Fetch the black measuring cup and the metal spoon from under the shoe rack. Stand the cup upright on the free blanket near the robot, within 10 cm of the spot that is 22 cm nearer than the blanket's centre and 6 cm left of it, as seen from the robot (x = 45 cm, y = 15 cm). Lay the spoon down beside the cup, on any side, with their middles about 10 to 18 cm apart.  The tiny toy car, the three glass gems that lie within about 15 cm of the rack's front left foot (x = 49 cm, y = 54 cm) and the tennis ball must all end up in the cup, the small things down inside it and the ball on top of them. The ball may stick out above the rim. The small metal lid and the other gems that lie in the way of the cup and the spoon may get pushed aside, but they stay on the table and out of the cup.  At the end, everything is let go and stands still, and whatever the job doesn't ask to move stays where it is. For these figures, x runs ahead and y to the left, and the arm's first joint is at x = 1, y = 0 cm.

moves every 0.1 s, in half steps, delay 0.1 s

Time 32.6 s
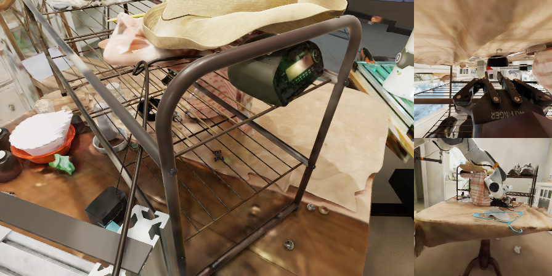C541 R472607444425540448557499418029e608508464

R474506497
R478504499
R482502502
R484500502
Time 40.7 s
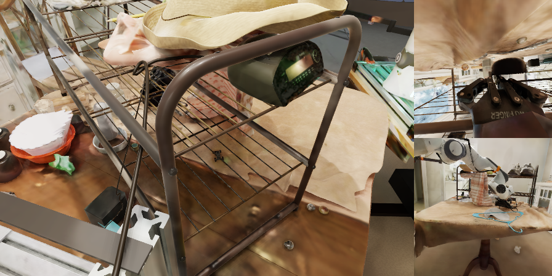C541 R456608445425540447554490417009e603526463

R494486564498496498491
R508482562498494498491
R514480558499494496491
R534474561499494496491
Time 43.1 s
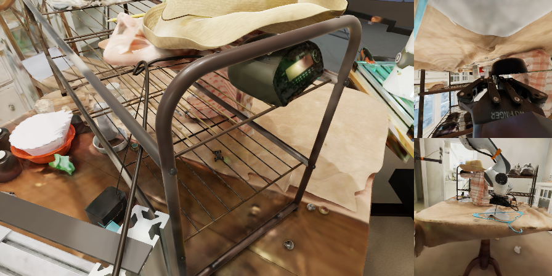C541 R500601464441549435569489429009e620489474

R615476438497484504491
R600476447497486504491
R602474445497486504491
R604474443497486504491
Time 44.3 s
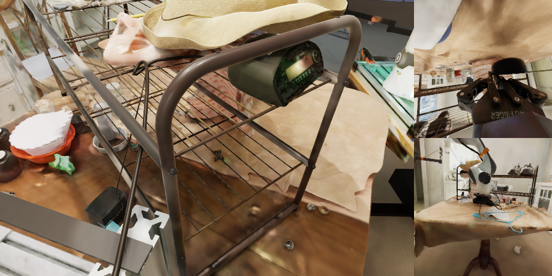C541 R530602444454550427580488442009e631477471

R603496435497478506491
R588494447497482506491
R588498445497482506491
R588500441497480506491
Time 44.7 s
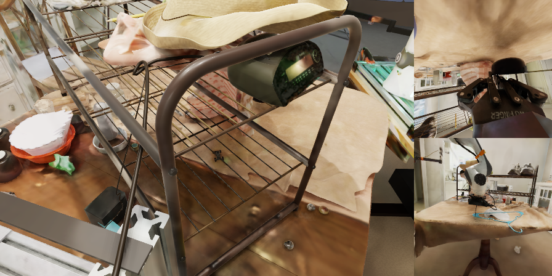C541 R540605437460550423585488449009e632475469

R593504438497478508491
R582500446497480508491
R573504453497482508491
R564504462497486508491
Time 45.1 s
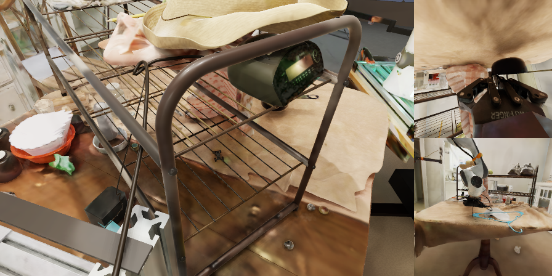C541 R548608429467550420589489456009e632475468

R557506467495488507491
R552508471495488505491
R546508474495490505491
R537504481495492505491
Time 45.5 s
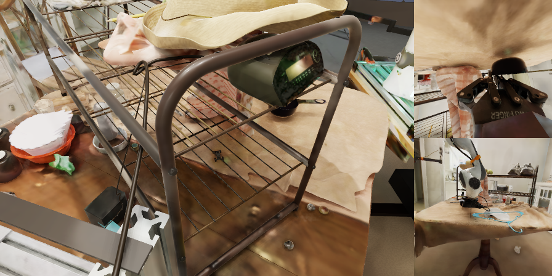C541 R553610426471550419591490461009e632475467

R532504486495494505491
R528506490495496505491
R525508491495496505491
R523510491495498507491
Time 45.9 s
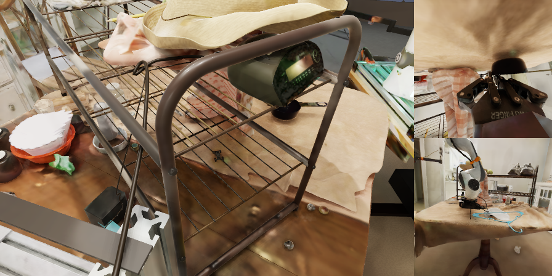C541 R555613425472551418592490462009e631476467

R519510490495498507491
R515504490495498507491
R513498492495500507491
R509492491493500507519
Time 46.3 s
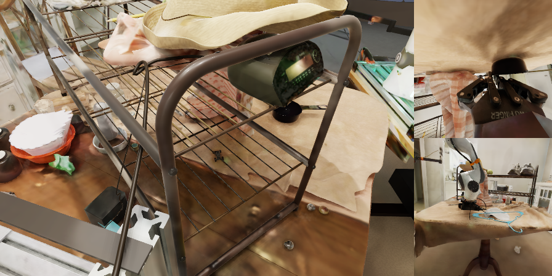C541 R557615424473551418593491464009e630477467

R507492491495500505519
R507492491495502505519
R509492491495502505510
R509492493495502505500
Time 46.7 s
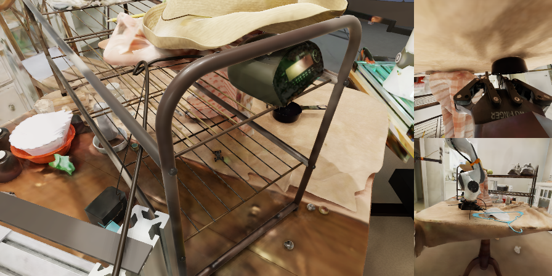C541 R556615424473550418593492464027e629478467

R511496495
R510496497
R508496501
R504496501
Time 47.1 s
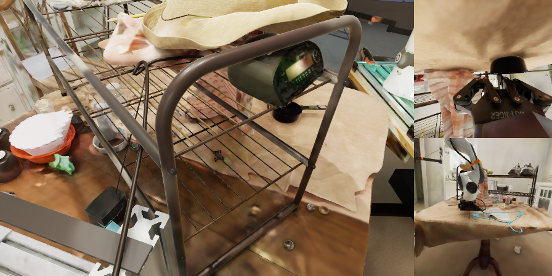C541 R557615423471548417593493464028e629478467

R502494502
R500494502
R500494502
R500494502
R500494502
R500496502
hold
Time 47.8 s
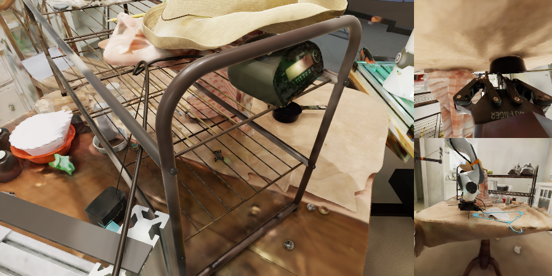C541 R557615423471548417593493463028e630477467

hold
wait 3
R506484515
R512466532
R507444555502504500505
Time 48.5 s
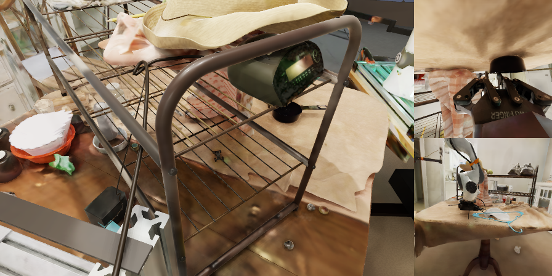C541 R558614424471548417593493463028e631476467

R502426575502508500505
R478416590506520501515
R459412595510528501511
R441430581512534498515
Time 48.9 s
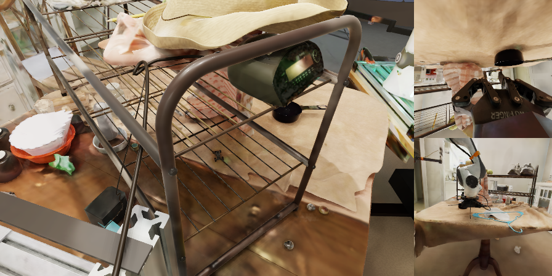C541 R555605435464548420590496457040e637472470

R429452565513536496507
R425472547511536493506
R417494529509534491500
R405510518509534489500
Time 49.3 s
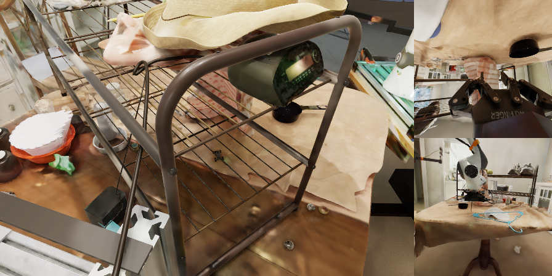C541 R546595446450551430581500442051e645467470

R394518508509534489500
R387528503510532487500
R383538503508532487500
R381544502508534487500
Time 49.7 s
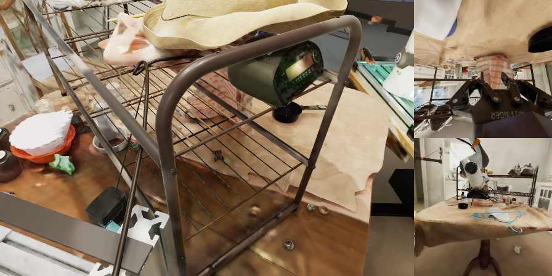C541 R533594448440554441570500429051e643468468

R378546504508534487500
R378548504508534487500
R377546502506534487500
R377546502506534487500
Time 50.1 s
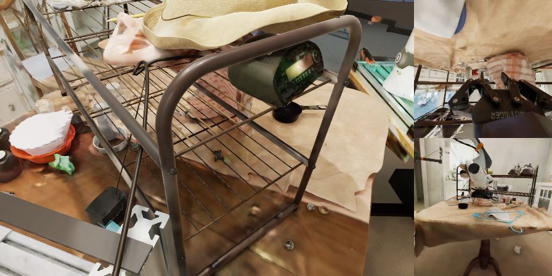C541 R519596449434558452558499419051e635473464

R377548500508534487500
R379548500508532489500
R379552496507530491500
R380554494507528491500
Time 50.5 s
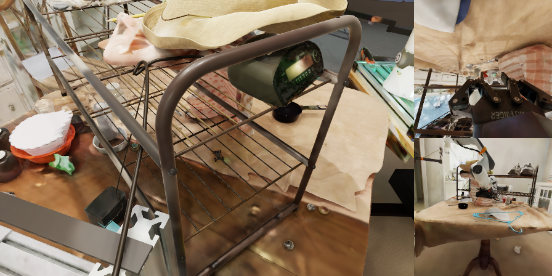C541 R504599449430561463546498411051e627480461

R388556493505526491500
R396558490505522493500
R407560488505516495500
R419556487507510495500
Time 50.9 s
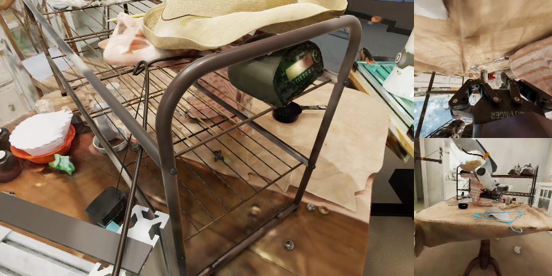C541 R492603448428563471536498407051e619489457

R429552489507508495500
R443544490506508497500
R451538490506506497500
R457534488504504497500
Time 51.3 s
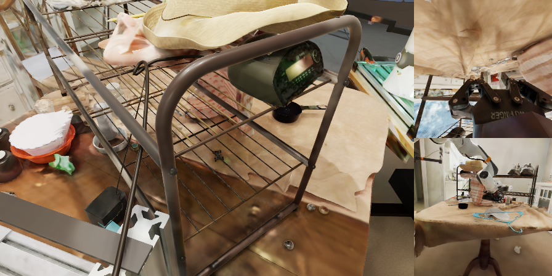C541 R484608447428564473534498406051e614497455

R461532489504504497500
R465530489504504499500
R467530490506504499500
R469530490506504499500
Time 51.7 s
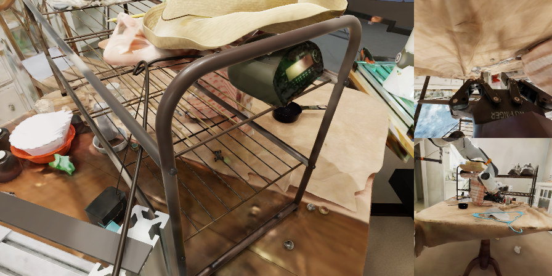C541 R480610446428564473534498406051e612501455

R471528490506504497500
R477526491504504497500
R481522491504504497500
R485520492504504499500
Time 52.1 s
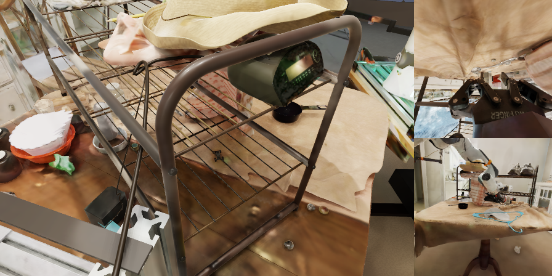C541 R478611445428564473534498406051e611504454

R487520494506504499500
R487518494506504499500
R489518492
R491512493
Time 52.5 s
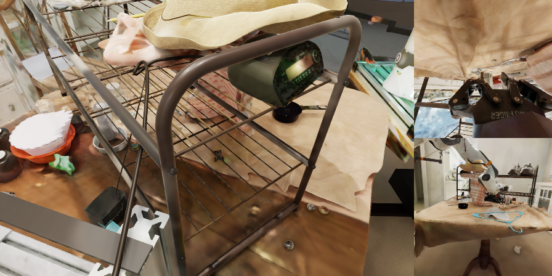C541 R478612445428565475533499405051e610506453

R494506497
R496500503
R497496506
R501496506
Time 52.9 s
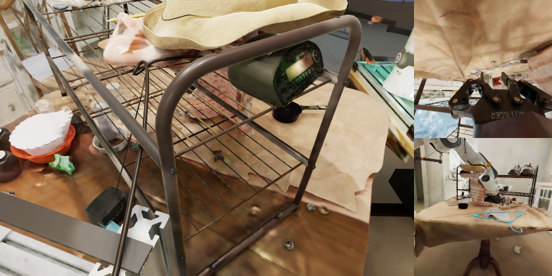C541 R476614444428565476532500405051e609508452

R501496504
R504498503
R504498501
R504498499
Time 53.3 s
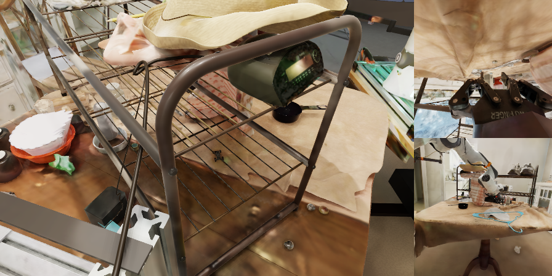C541 R476614445428565476532500405051e609508452

R504498499
R504498499
R504498499
R504498499
R504498499
R504498499
R504498499
R504498499
R504498499
R504498499
R502498498
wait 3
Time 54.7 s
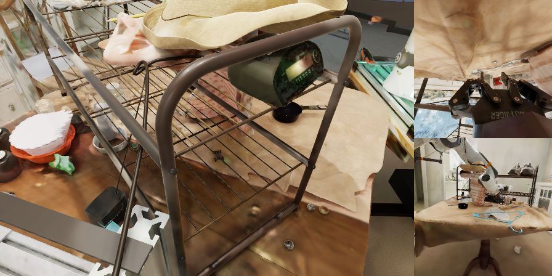C541 R477614445428565476532500405051e609508452

hold
hold
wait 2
R480506497
R462514495
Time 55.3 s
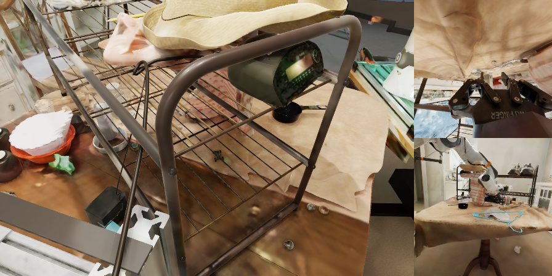C541 R477613444428565476532500405051e609508452

R445522491
R429532489
R427544486
R427552484
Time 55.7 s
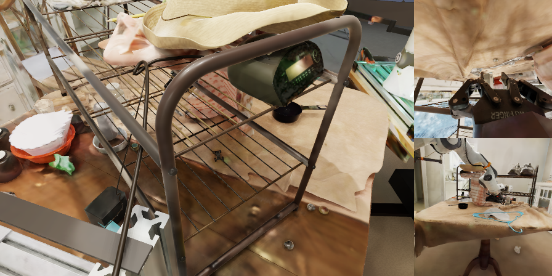C541 R472614444429566474533499406051e608511452

R433552485
R437550486
R449536487
R461524491
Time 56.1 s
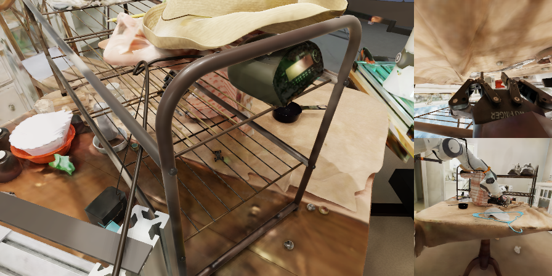C541 R467620442430567474533498406051e605521451

R471514494501502504489
R474508497501502504489
R478506497502502502492
R480510497
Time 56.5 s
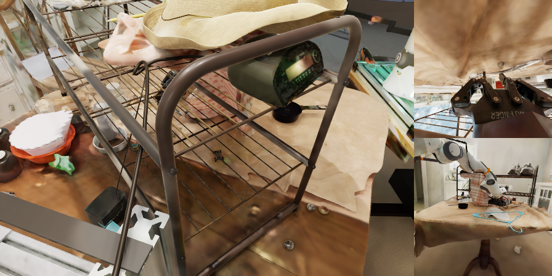C541 R464621442430566475532498405040e605525450

R482508496
R486506496
R490502499
R494498501
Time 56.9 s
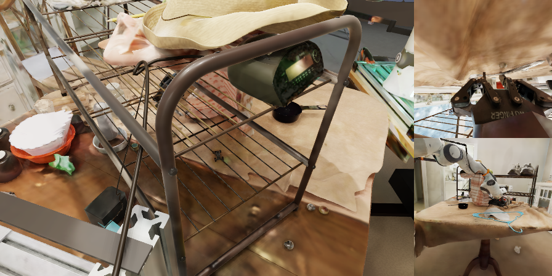C541 R463622441429566475532499405040e604528449

hold
hold
R509498509502500500488
R518498515502500500488
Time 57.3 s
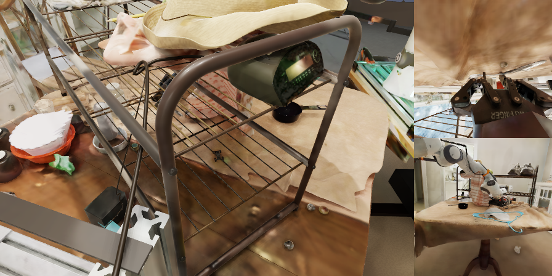C541 R462622441429566475532499405038e604529449

R531500522502500500477
R544504530500500500486
R556504536502500498473
R564508535503498496482
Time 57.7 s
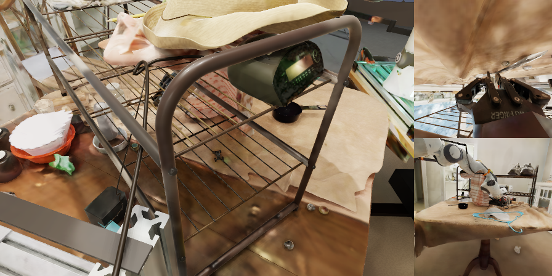C541 R462621443427564476531499405016e604528450

R561508524503496496485
R558508516503496494491
R561490510501496494491
R565476509501496494491
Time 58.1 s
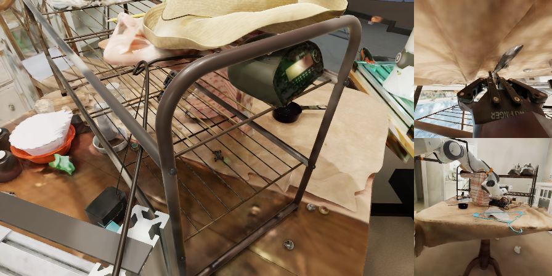C541 R465622447427564476531500405009e604523453

R568462507
R568450505
R557450497
R545456492
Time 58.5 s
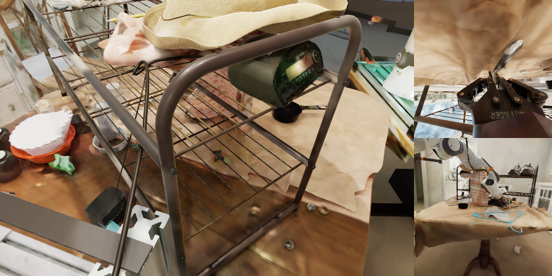C541 R470620450428566477530500405009e606518454

R538464489
R532472488
R528476490
R526476489
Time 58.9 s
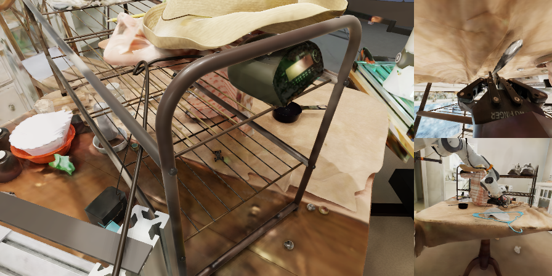C541 R472618450429566477530500405008e607513454

R523478491
R519482496
R516492498
R510502499
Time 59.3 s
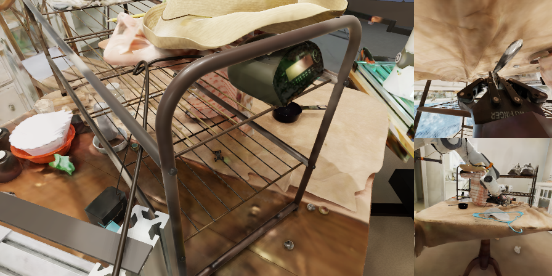C541 R474615449428565476532499405008e608510455

R506508501
R500510500
R496508499
R494504501
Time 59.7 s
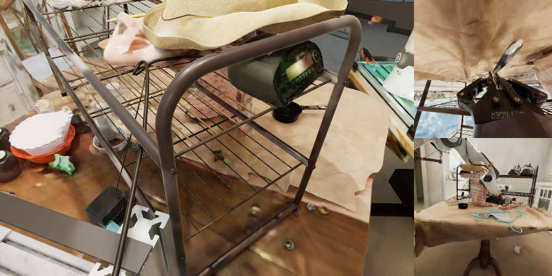C541 R476615449429566475533499405008e609508456

R494502501
R494502501
R494502501
R494502501
R494502501
R494502501
R494502501
R494502501
R494502501
R496504501
R498502502
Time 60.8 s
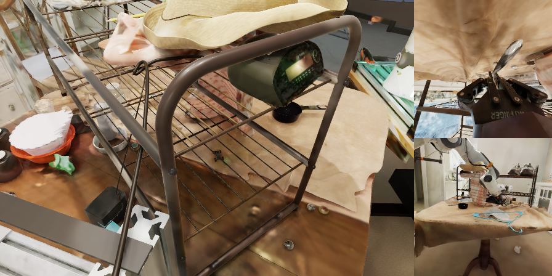C541 R476615449429566475533499406008e608509456

hold
hold
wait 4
R525490507
R550480517
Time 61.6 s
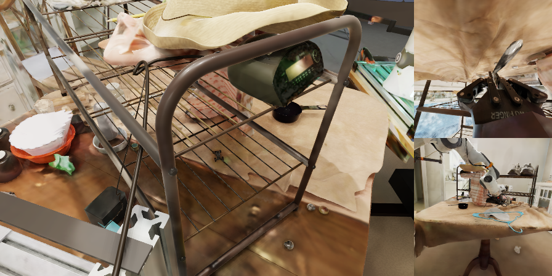C541 R475615449429565475533499405008e608509456

R577468524
R599456527
R612446525
R623446518498492500491
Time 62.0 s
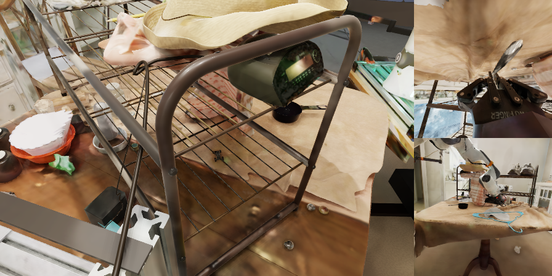C541 R481614453428566477530500405008e611503456

R629450513498488498491
R634456510498486498491
R639464502498484498491
R639468498496482497491
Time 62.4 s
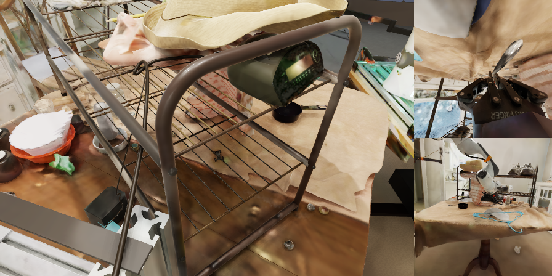C541 R494609457429567476534501406008e618491458

R640472496496482497491
R638474494496480497491
R638476492498476498491
R637478490498474500491
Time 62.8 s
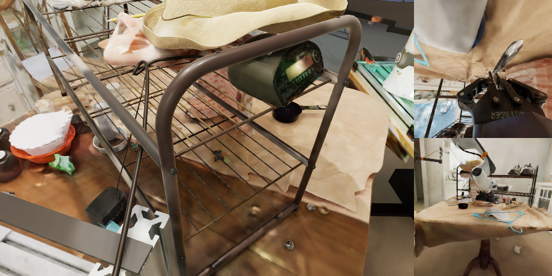C541 R510608457433568471540501408008e625482460

R637480488498474500491
R637482488498474498491
R637482488498474498491
R635480487498472498491
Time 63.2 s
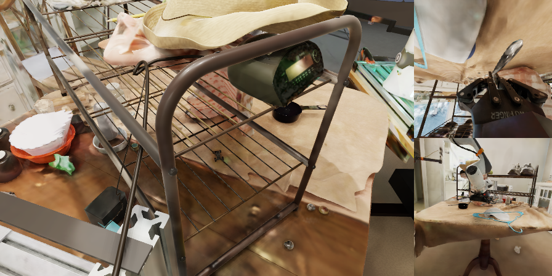C541 R525608457437569465549501413008e632475462

R635480487498474500491
R635480487498474500491
R633488487498474500491
R633496487498476500491
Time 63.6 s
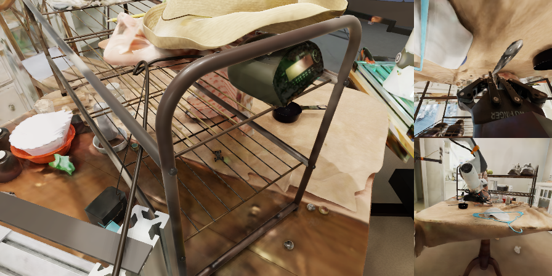C541 R540608456443571459559500419008e639470464

R610496488498480500491
R596510488498484500491
R584522489498486502491
R570536489496488501491
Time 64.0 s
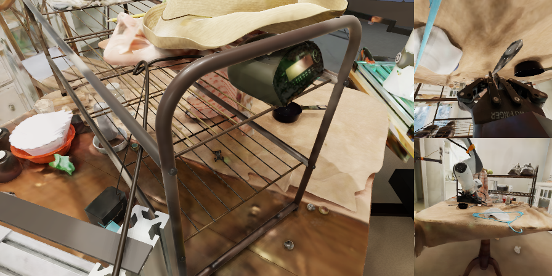C541 R553611456447572455565500424008e644467465

R558544491496492501491
R545548494
R537552495
R529538496
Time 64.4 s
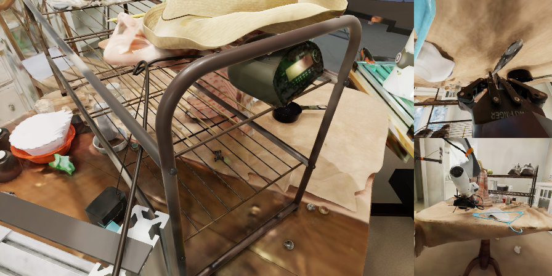C541 R559617455449572453567500426008e642468466

R523524497
R514508498497500504521
R510502499497500504521
R512500498497500504521
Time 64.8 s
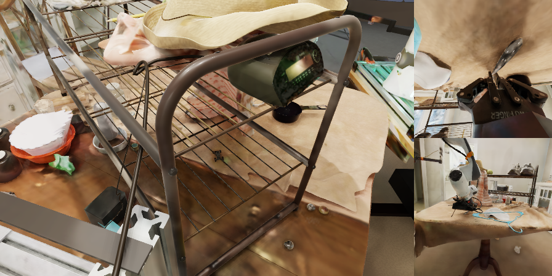C541 R561620454449572453568500426013e639470466

R512502498498500502512
R514502498
R512502498
R508500497
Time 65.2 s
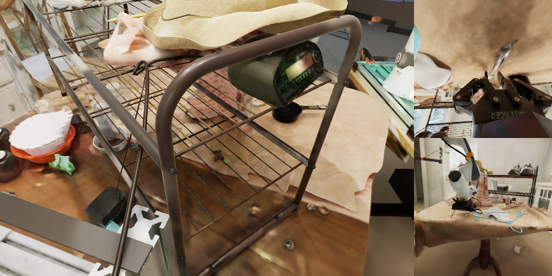C541 R562621455448571452568500426030e639470466

R504498497
R501496496
R500496498
R500496498
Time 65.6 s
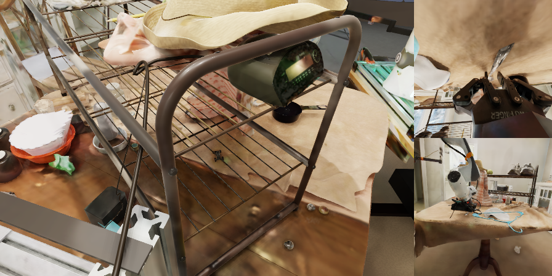C541 R562621454448571452568499426030e639470466

R500496500
R500472502500500500505
R502448502500500500505
R503420504500500500510
